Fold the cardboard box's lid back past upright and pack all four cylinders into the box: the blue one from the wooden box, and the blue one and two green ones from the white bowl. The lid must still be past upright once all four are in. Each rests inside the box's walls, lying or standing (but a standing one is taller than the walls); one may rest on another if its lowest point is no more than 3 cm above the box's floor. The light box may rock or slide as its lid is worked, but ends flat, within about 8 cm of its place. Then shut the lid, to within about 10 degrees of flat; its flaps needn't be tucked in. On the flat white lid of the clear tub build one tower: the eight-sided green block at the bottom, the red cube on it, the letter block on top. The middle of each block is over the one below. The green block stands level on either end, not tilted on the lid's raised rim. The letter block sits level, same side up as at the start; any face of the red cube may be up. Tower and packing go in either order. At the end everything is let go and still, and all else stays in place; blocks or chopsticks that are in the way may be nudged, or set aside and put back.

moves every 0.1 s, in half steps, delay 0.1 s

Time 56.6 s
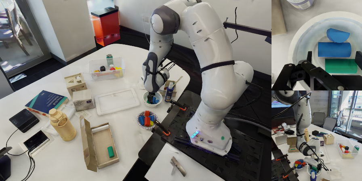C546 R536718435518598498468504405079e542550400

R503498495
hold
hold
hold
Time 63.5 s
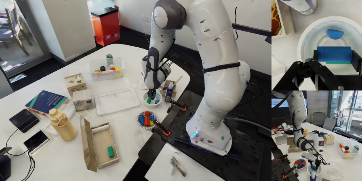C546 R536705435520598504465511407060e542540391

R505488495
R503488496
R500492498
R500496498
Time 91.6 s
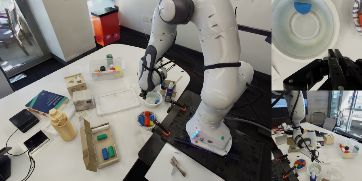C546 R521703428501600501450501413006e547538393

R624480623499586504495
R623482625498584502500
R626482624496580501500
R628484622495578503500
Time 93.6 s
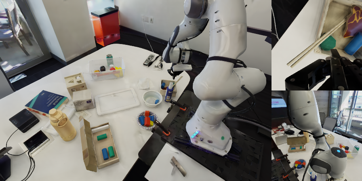C546 R580699477501600500400501491000e578542410

hold
hold
hold
hold
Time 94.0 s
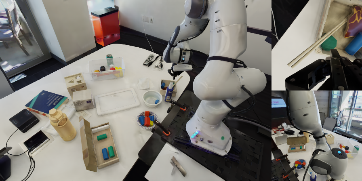C546 R581700477500600500400500490000e578543411

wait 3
R500518500
R497538504
R497558504
R499572506
R500572510
R502566513
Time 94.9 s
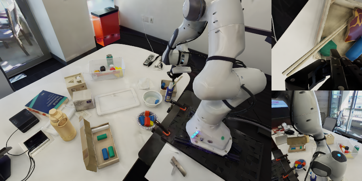C546 R580706475500600497400500490000e578547414

R503556515
R503548515
R501532515506498501500
R502518513506498501500
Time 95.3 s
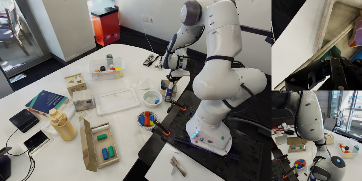C546 R580714475500600497400500491000e578553417

R502508513506498501500
R502508511
R502508511
R502508511
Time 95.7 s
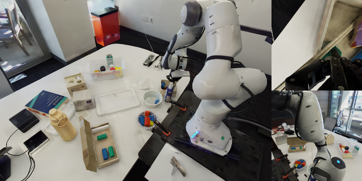C546 R580715476500600498401499490000e579554418

R502508509
R501508504
R502508502
R502508500
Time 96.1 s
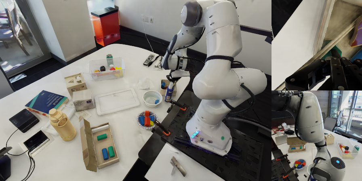C546 R580715477499600500401499490000e579554418

R500508498
R500508498
R500508498
R500508498
R500508498
R500508498
R500508498
R494508499
R488506498
R484506499
R478506498
R472506496
R470504496
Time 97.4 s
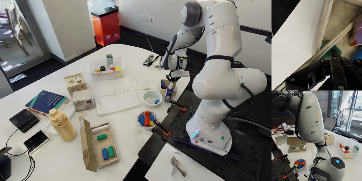C546 R579715478499600500401499489000e579554418

R468504496
R469504494
R469504494
R469502492
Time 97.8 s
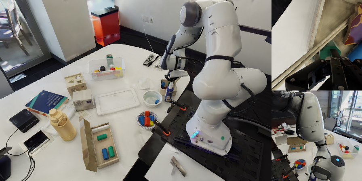C546 R576715478499600501401499488000e578554418

R477502491498504498500
R484502491496506497500
R490502490496506497500
R494502491496504497500
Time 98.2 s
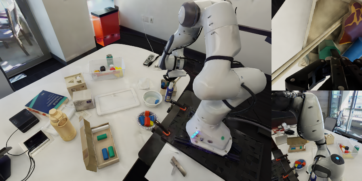C546 R573715478498600501401499488000e576554418

R494502491496504497500
R494502491496504497500
R496502491
R496502491
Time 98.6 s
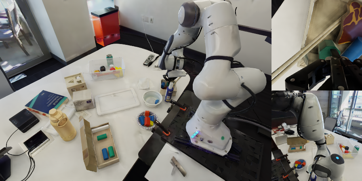C546 R573715478499600501401499489000e576554418

R500502492
R502502492
R504502493
R504502493
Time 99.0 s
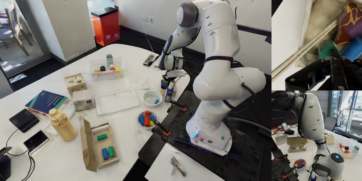C546 R572715478499600501401500490000e574554418

R504502493
R504502493
R504502493
R503502495
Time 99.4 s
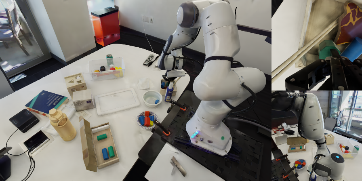C546 R572715478499600500401499490000e574554418

R503502495
R503502495
R503502495
R503486496
R503470496
R506458493490500498540
R508444491482500496540
R506446499486500497540
R502450511494500499540
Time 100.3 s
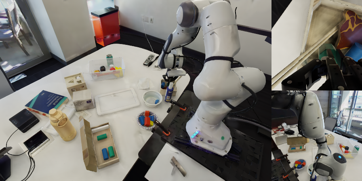C546 R573713475500600493400500490018e573553417

R502472513500498500530
R502492511502498500520
R502506509504498499511
R502516511
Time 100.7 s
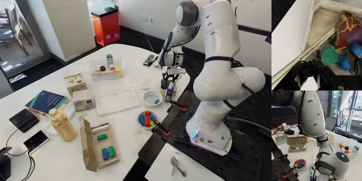C546 R573712475501599489400500491052e573552416

R501510515506498499500
R500504520506498499500
R503502517506498499500
R503502517506498499500
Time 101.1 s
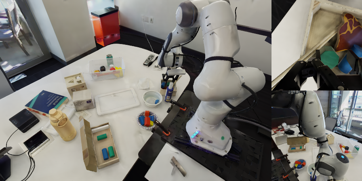C546 R573713474501599489400500490053e573553417

R503502515506498499500
R503502515506498499500
R503500515506498499500
R503500513
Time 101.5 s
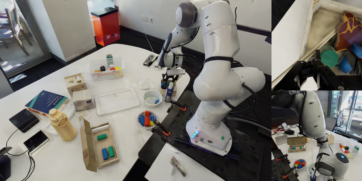C546 R573714475501599490401500490053e573554417

R502498509
R501496506
R501494504
R502492502
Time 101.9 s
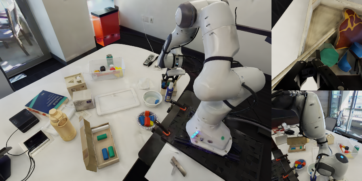C546 R573714476502600491401501489053e573554417

R500492502
R498494500
R496494499
R496494497
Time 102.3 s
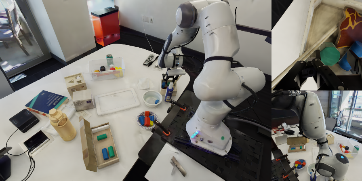C546 R574714476502600492401501490053e573554417

R496494497
R496494497
R496494497
R498494498
R498494498
R500496498
R501498496
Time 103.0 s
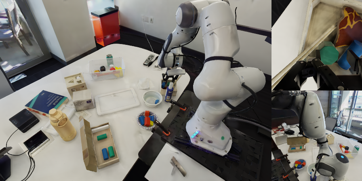C546 R573714477501600492401500490053e573554417

R501498494
R501500494
R501500494
R501498494
R501498496
hold
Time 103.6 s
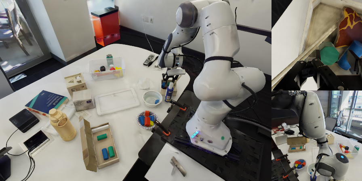C546 R573714476501600492401500490053e573554417

hold
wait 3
R506500509500504502493
R513500517500510502493
R513500517500510502494
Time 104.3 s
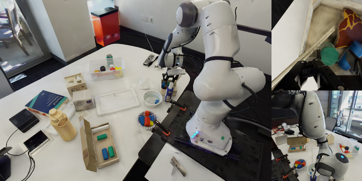C546 R573713476501600492401500490052e573554417

R507502518500508500500
R499504514
R494506511
R494506509
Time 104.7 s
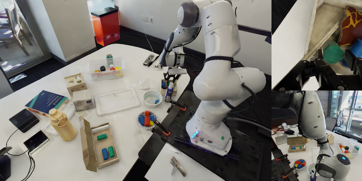C546 R576713477501600491400500492046e575553417

R494506509
R494506509
R496508507
R497508505
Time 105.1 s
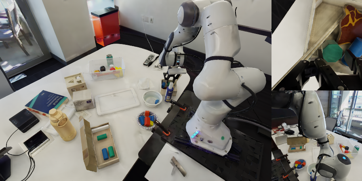C546 R575712478500600491400500494046e575554417

R497510504
R500508502
R502506500
R504504501
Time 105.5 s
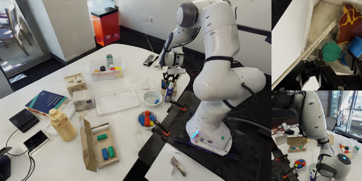C546 R574713478500600491400500494046e574554418

R506500501
R505498503
R504498503
hold
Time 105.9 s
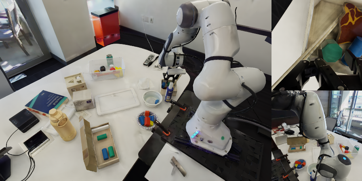C546 R575714478501600491400500494046e574555418

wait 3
R500506498
R500514498
R501520496
R501524496
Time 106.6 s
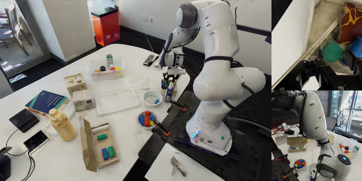C546 R575714478501600491400500494046e574555418

R500520498
R500514502
R499508504
R499504506
